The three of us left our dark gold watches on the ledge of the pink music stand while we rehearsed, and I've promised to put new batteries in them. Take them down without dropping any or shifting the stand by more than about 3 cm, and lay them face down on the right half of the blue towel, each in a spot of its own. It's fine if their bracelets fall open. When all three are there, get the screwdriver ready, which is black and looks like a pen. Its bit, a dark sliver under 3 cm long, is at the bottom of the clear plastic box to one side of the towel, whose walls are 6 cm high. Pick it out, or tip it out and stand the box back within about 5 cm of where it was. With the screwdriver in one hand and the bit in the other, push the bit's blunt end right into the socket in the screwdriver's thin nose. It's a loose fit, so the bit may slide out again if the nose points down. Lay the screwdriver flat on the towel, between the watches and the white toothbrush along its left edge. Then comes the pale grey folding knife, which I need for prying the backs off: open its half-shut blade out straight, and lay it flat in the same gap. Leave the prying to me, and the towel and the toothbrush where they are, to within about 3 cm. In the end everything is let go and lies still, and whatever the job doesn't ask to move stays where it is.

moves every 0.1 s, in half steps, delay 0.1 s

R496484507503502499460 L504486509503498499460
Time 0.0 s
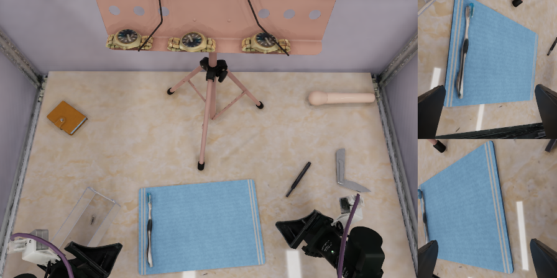C568 R551708280457553573572569492093 L442693266530551581569430519092

R490468513507506497460 L507474519505498499460
R476420532515514495466 L519434549514492499465
R463370550526522492492 L527392575524488498492
R457318575538530491495 L535348605537482497495
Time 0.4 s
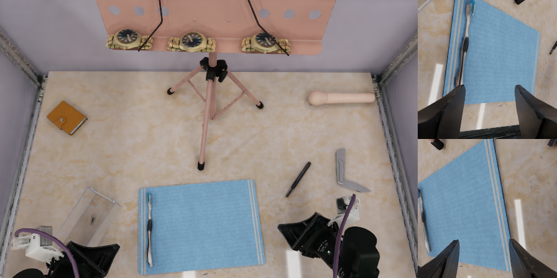C568 R548706280458554573573568491049 L444692267530553579570431520048

R462296587543540491500 L530326624545474495500
R469302586541548494500 L528316631549468492500
R474314585537552497500 L529312630550468491500
R478318583535554500500 L528308627550468491500
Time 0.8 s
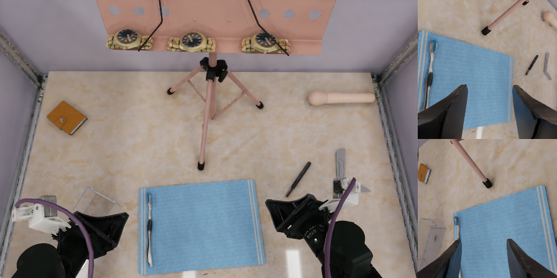C568 R537678291468539586575566498047 L452673283526543586570430514046

R479312581536556506500 L529308623548470490500
R480306579537554513500 L526308616548472490500
R480306576538552518500 L526312612547474488500
R488312574535546523500 L521318604541478483500
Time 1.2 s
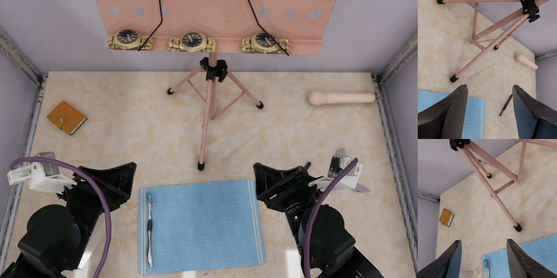C568 R529652303485524596573568495047 L459650303516527595568427509046

R489314575533542527500 L518324597537480481500
R500320577528532531500 L511330591530484474500
R505326578525524536500 L503336584524488468500
R511358567517516534500 L497360566517492468500
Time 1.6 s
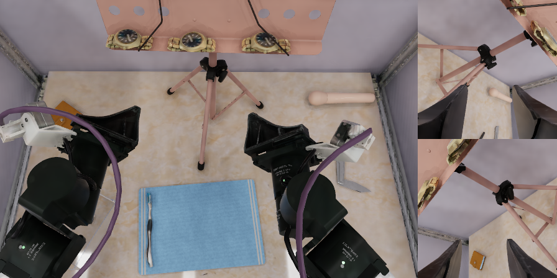C568 R524625317499508600563577494047 L464626320510511599562421502046

R518386560510510530500 L491390553510494471500
R515428542504506521500 L493432531503498479500
R506452525501502514500 L498460520500502484500
R499478509499498509500 L499482506499502490500
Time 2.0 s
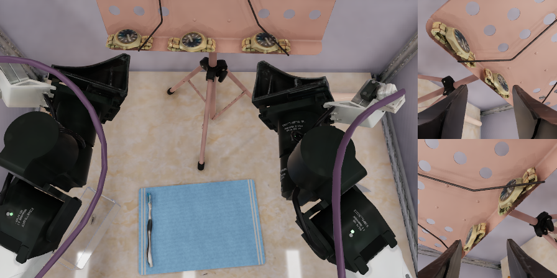C568 R527608327506501600551586496047 L463608330506502600551414499046

R497486501 L500490500499504495500
R497488498 L500488496
R498486496 L501484494
R498484496 L499484495
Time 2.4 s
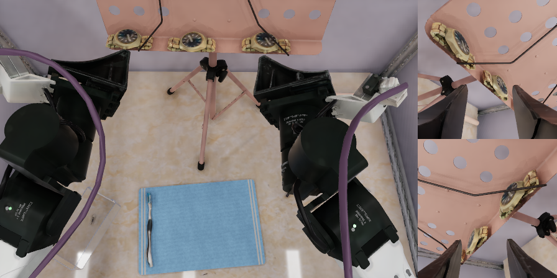C568 R527608328506503600550587495047 L464609331506504600549413501046

R499484497 L499484495
R498486499 L499486495
R500494500 L499488495
L499494497
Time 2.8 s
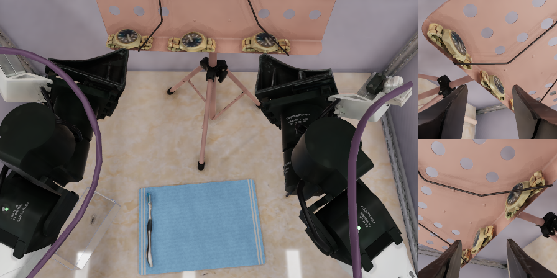C568 R526605327505501600548587496047 L463607331507503600548412500046

L499496497
L499496497
hold
hold
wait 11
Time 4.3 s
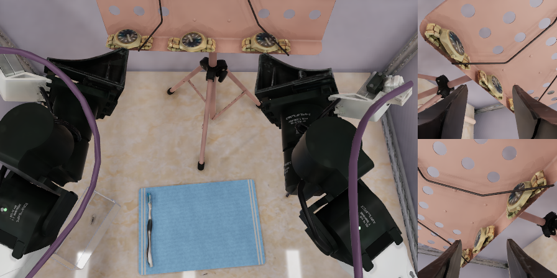C568 R526605327505501600548587496047 L464607331508503600548412499046

hold
hold
hold
R501508505499502509500 L495508504497498489500
R502518513496502519500 L494518510494498480500
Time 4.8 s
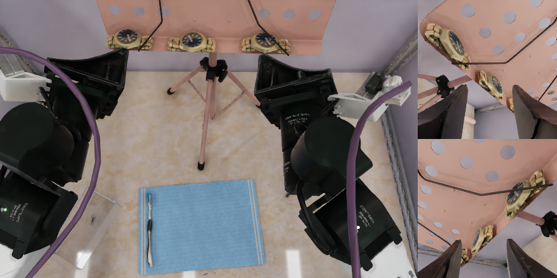C568 R526606327505502600548587496047 L464607331508503600548412499046

R503534525493504538500 L492538521488496462500
R505544534490506555500 L488560532482496449500
R505556543488506565500 L490580540476496439500
R500562547487506572500 L492582544476498432500
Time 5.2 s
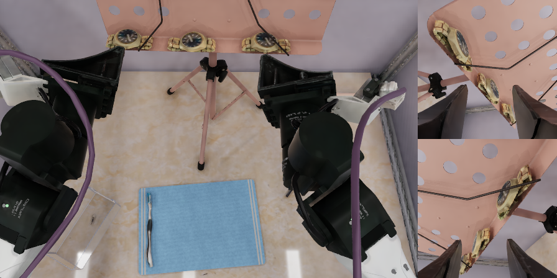C568 R527611331507507600534594491047 L462611333505507600533406505046

R497550543489504561500 L500562542481500442500
R497532540492504549500 L506550544486500454500
R495514535496502533500 L512538547490502470500
R497502531499500521500 L515536549493504481500
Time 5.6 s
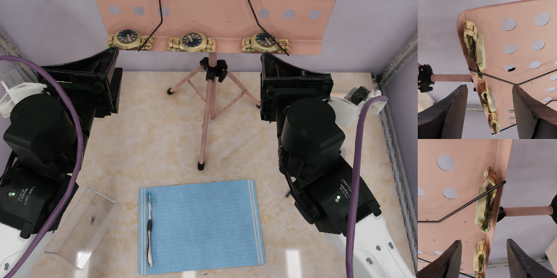C568 R527620337507515599509598484047 L460617337505513599507401513046

R500486528502500513500 L512526549495504490500
R502472527504500509500 L508512545497504493500
R504466524505500508500 L507504539
R504470521506500506500 L506508536
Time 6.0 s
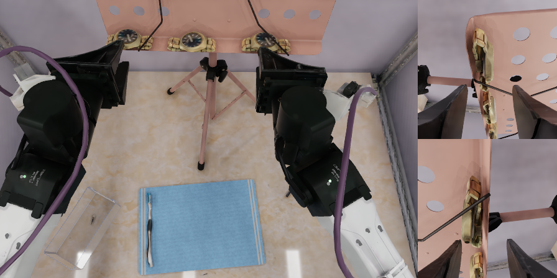C568 R527622343507517598503598483047 L461619342506515599502401515046

R504478512 L507520527
R501482505 L507528523
R502478501 L506530518495502501500
R503474499 L506526518
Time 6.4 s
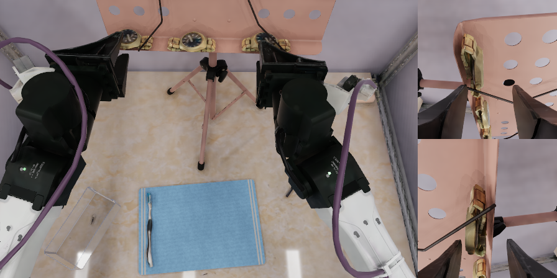C568 R527622345506517598503598483047 L461617344506514599501401514046

R503474499 L504526516
R503474499 L506526518
R503480499 L505524515
R503490499 L504518512
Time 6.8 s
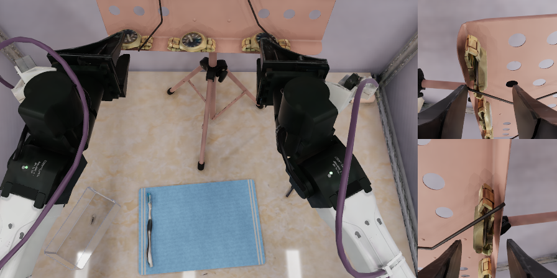C568 R527620345506516599502599484047 L461619345506515599501401515046

L501508505
hold
hold
hold
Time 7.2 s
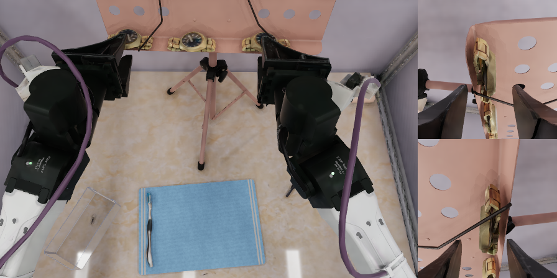C568 R527619345506515599501599485047 L461621346507516598501401516046

hold
hold
hold
hold
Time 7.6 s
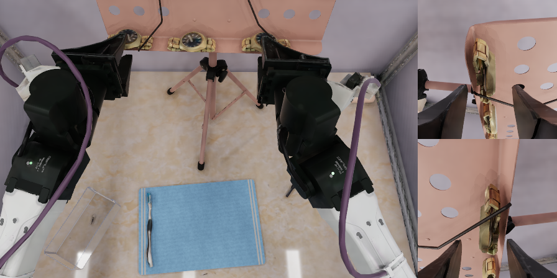C568 R527619345506515599501599485047 L461621347507516598501401516046

hold
hold
hold
R500500500500500500460 L501498498500500500460
R500500500500500500460 L501498498500500500460
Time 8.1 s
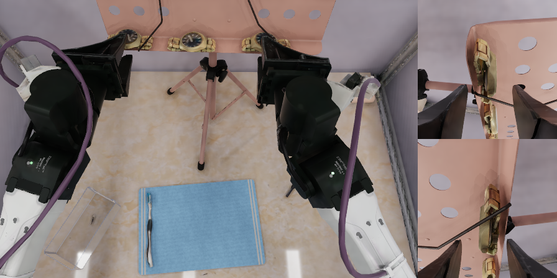C568 R527619345506515599501599485040 L461621347507516598501401516039

R500500500500500500467 L499498497500500500467
R500498500500500500489 L499504497497500501490
R500498500500500500490 L499502497498500499490
R500500500500500500490 L499502497498500499490
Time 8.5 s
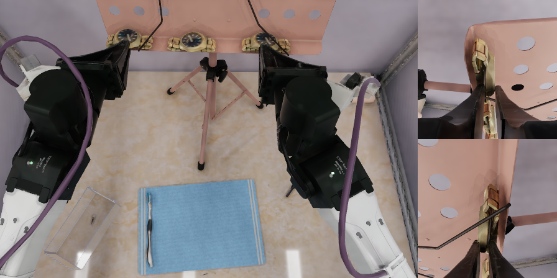C568 R527619345506515599501599484011 L461620347507515599501401515010

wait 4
R490492497503500499490 L491492495504500500490
R483484494507500500490 L485482491509500501490
R471472490513500498490 L477466477513500501490
R462462486517500499490 L470452465518500501490
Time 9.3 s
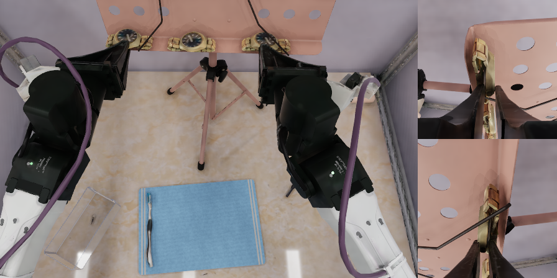C568 R527619345506516599501599484011 L461620347508514599500401514010

R459446464520500498490 L472438439517500503490
R465434442519502500490 L480426418517500503490
R481426428518504501490 L488436399516502519490
R496418414517506503490 L489452391518504536490
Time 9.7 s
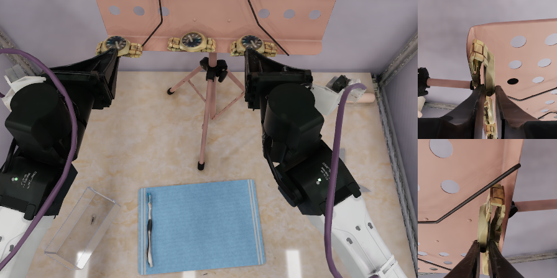C568 R520618342504513599504599487011 L457618340507513599501401513010

R512416418517506503490 L495498392514508569490
R523424427516508505490 L498536398514510597490
R528442449512508503490 L515576418513514622490
R522464467509508501490 L529594436513518637490
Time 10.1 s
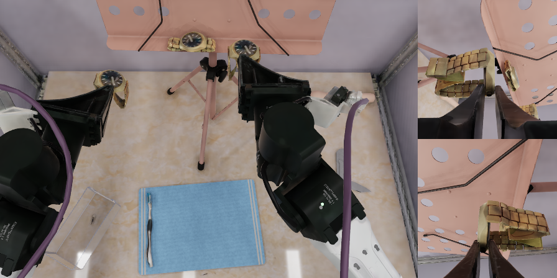C568 R518610333504508600503600492011 L456624323510516598532406512010

R513478478507506500490 L552596457517524646490
R510482480504504500490 L566594472522530649490
R510478480506502501490 L571592480525532648490
R510474480506502501490 L569588486526532647490
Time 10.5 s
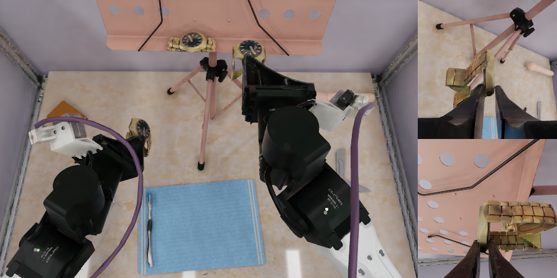C568 R519610332506508600503600492011 L467648313515528595586449501010

R510474480506502501490 L570586493528532643490
R509474482508502502490 L571594499526532642490
R508478486505502503490 L574598498526534639490
R505488496 L576596494525536637490
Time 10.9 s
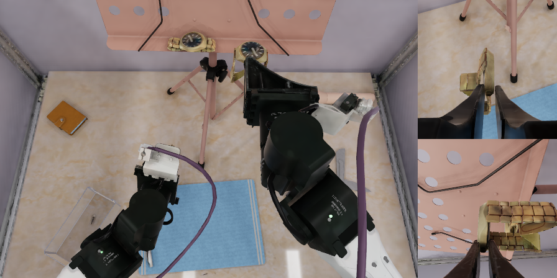C568 R520608330506507600503600493011 L481669307517535592595517475010

R500494504 L581588493525542632490
R496500507 L585584491526544628490
R496500507 L588584490525546625490
R496500507 L589586488524548622490
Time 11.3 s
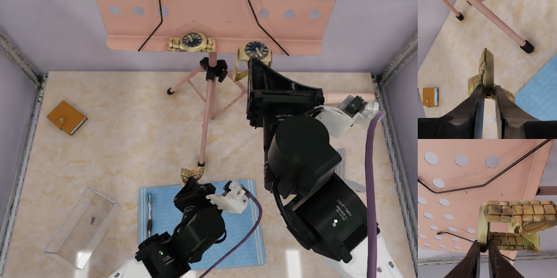C568 R521606329507506600503600494011 L495690303517543589554571455011

R494502506 L577586493521542604490
R494502506 L565580497521534585490
R496502507 L554558507522518548490
R496502507 L550542514522508522490
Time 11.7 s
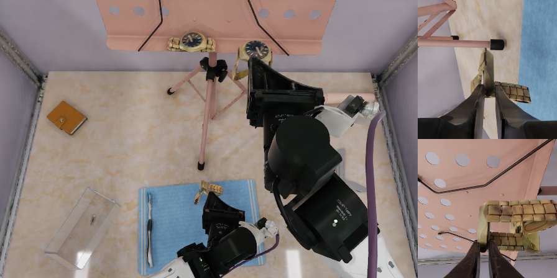C568 R521606329507505600502600495011 L505713299514552585496586448011

R495502504 L558522512521500503490
R498502503 L568510511520496494490
L579508505518496490490
L579514501515494490490
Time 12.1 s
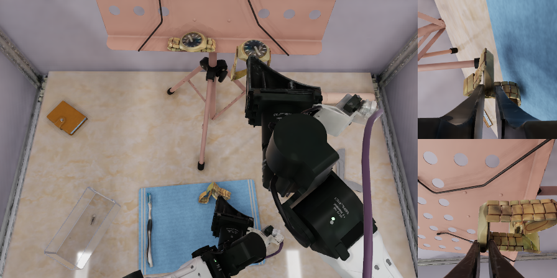C568 R520607330507505600503600494011 L512723299513551585486586451011

L556512501515494490490
L535508505512492491490
L515500507512490491490
L511496509512490491490
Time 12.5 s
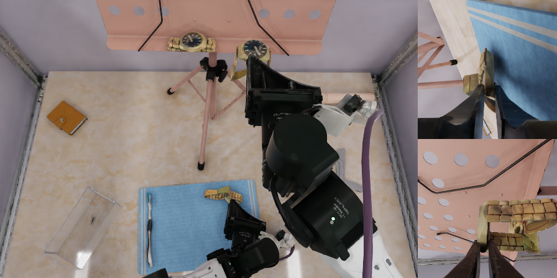C568 R520607330507505600503600494011 L519728298515549586485587453011

L511494509512492491490
L510494506510492492490
L510494506509494494490
L510494503508494495490
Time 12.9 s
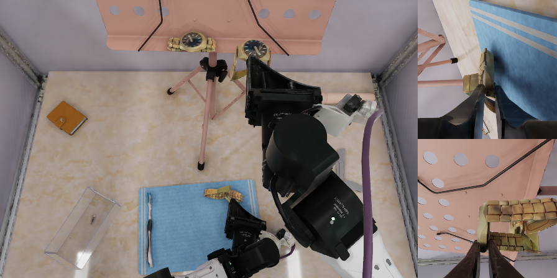C568 R520607330507505600503600494011 L519728298514547587487588454011

L510494503508494495490
L510494503508494495490
L510494503506496494490
L506494501505498496490
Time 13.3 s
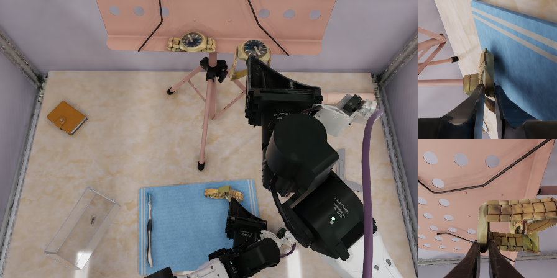C568 R520607330507505600502600494011 L519728299513546588489589456011

L506492501
L504492500
L504492500
L502494501
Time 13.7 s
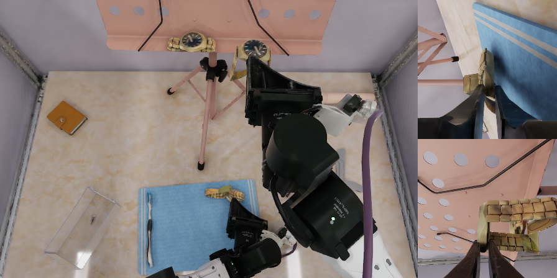C568 R520607330507505600502600494011 L520728299514545589490589457011

L502494501
L499496502
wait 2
L500498500500500500514
L498498499500500500514
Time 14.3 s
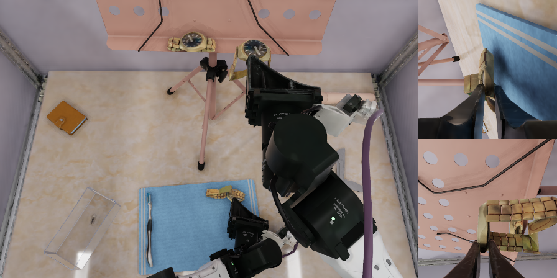C568 R520607330507505600502600494011 L520728299514544589491590457011

L498498499500500500512
hold
hold
hold
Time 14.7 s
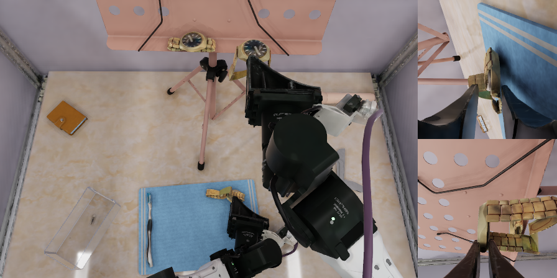C568 R520607330507505600502600494011 L520727299513543589491590458023

L497496489
L496492479
L494472468
L490452459
L481410458498498499500
L476374462499496495500
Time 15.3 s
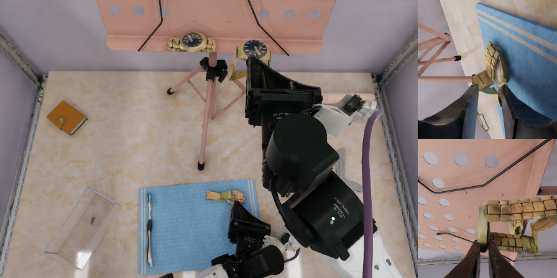C568 R520607330507505600502600494011 L521725295514543589490590458023

R502510492499498490490 L445356483494482468522
R507520485498498480490 L414358499490472443522
R517552464492496451490 L385366520485460414516
R529572440490494424490 L367378534480454394500
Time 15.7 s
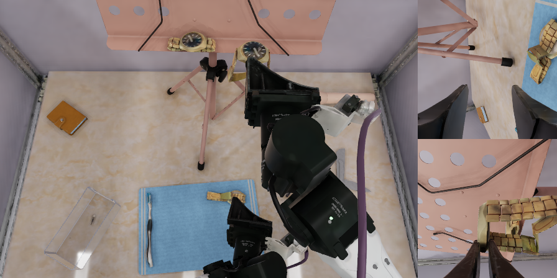C568 R520609330507506600507600493011 L517700292517539591512590459045

R539588423489490398490 L376384542477452376500
R541590413491484383490 L392386540477456367500
R531602421493476369490 L418388535479462361500
R523620432493470360490 L435390533480466359500
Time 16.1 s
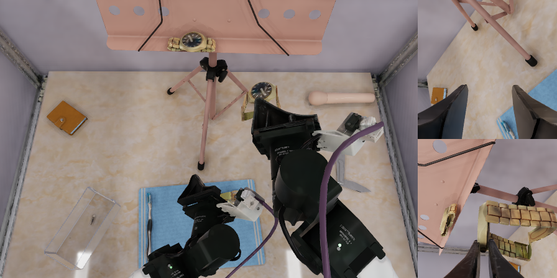C568 R526625319506512599550586487011 L496674301514531594572561469045

R514636446491464352490 L459382536483472354500
R509646450491460349490 L477368538488476350500
R506644452492456350490 L496360537493480346500
R507636450495454354490 L509354538495484345500
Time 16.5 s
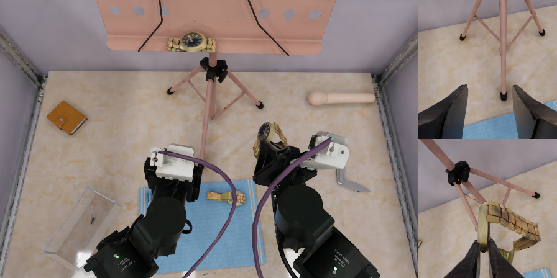C568 R530648310499518598594535495011 L486653309514522597599497487045

R505626449498452356490 L521352546497492358500
R502620450502450361490 L528356554499496371500
R496618449504448362490 L533374569496502399500
R493618449507446364490 L540404578491506427500
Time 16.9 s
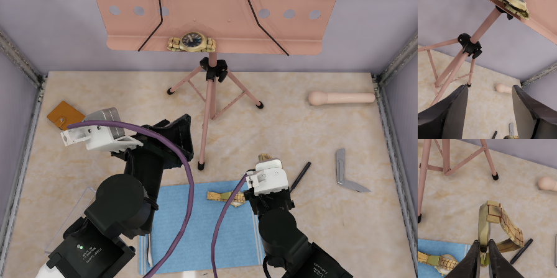C568 R531671302490527596593469519011 L485624316513504599573433493045

R488614451511442366490 L537436574488510453500
R486612454511440369490 L533456565486512468500
R482612456512440372490 L527484544485512482500
R479616457511440373490 L523500532487512490500
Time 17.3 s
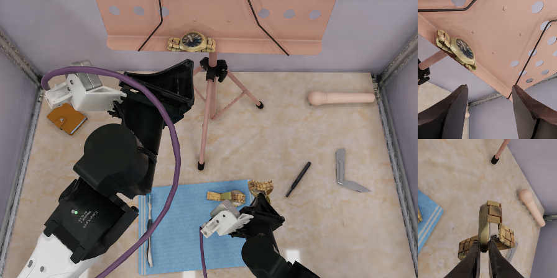C568 R529690294481536591549423540011 L488606327513497599550414491045

R484620465510452394490 L519524519487512499500
R489618475510464417490 L518534513486512503500
R488598486511480451490 L518536513487510506500
R482580491512492472490 L516532512490510505500
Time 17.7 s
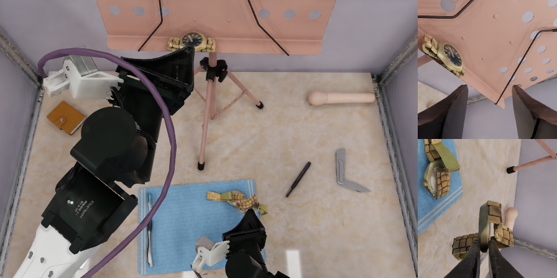C568 R525710288477546586496412547011 L489604329514498599545411492045

R466554491512498488490 L516532512491510506500
R457540490512502496490 L514532511491510506500
R455536489511504497490 L513530510492508505500
R450532493512508500490 L512524507495506504500
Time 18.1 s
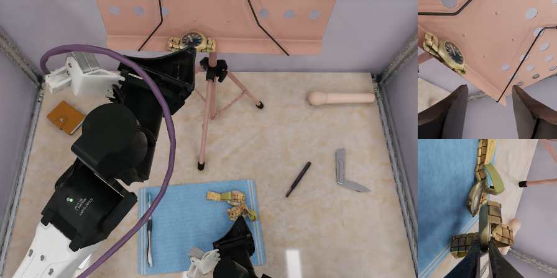C568 R519723286476548585485412545011 L490605330516501599546411493045

R467526496511510502490 L508514502
R487518499509510501490 L503506499
R504510500509510501490 L500504500
R508508502507510500490
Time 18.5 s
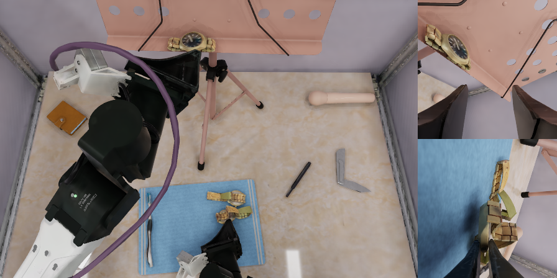C568 R513728285475546585486411543011 L491608331519503598547412494045

R509508501505508499490 L497494498
R510506499505508496490 L497494498
R510502499505508496490 L497492498
R513502498503508495490 L497488498
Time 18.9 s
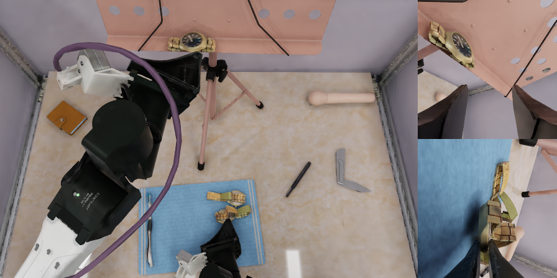C568 R512729285475544586488410543011 L492610331519504598548412495045

R513502498503506495490 L495484497
R513502498504506493490 L495486497
R511502497504506493490 L495488497
R508504498501504494490 L495490497
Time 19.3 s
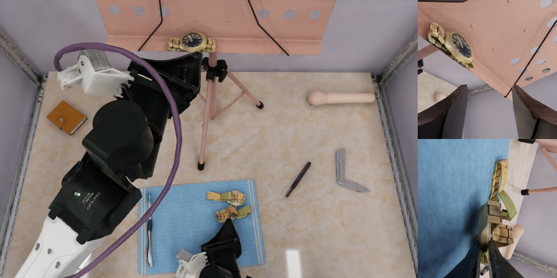C568 R513729285477544587488410542011 L492609331519504598547412494045

R505502499 L495492497
L496492495
L498494496
L498494496
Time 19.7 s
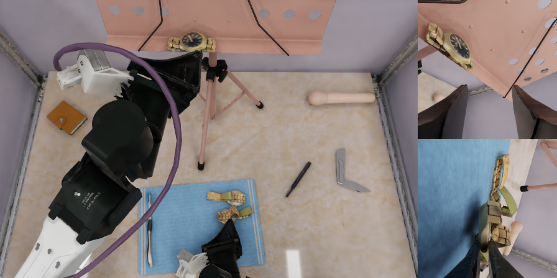C568 R514729285478543588487410541011 L492609331519503598547412494045

L498494496
L498494496
L498494496
L498494496
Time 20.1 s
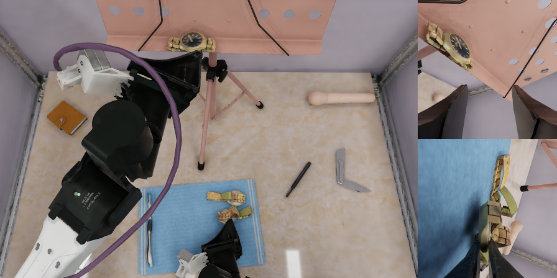C568 R514729285479543588487410541011 L492609331519503598547412494045

L498494496
L498494496
hold
hold
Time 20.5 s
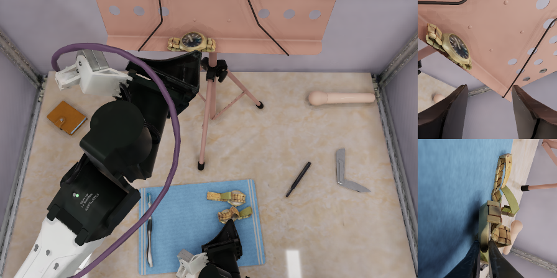C568 R514729285479544587486410542011 L491608331519503598547412493045

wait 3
R498498499501500503514 L500508504495498492500
R498498499501500503514 L499516509491498483500
R498498499502500501513 L499536518482496464500
L496556526473496448500
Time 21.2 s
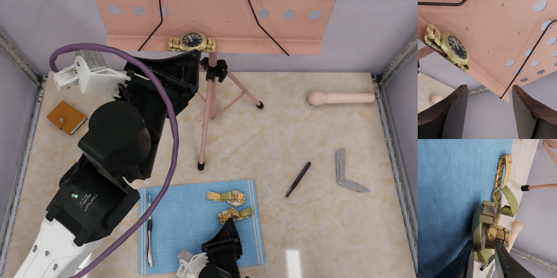C568 R514729285479544587486410542023 L491607331518502598544410494045

L495576535466494437500
L497590540461494432500
R502494489 L505578538469496444500
R504490481 L511562537475500457500
